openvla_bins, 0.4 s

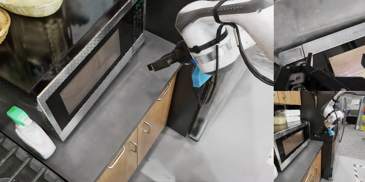R 67 -95 923, -63 18 75, -64 43 -64, 89. Camera 904, 0 -53 -85

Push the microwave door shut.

128 128 128 128 128 128 255
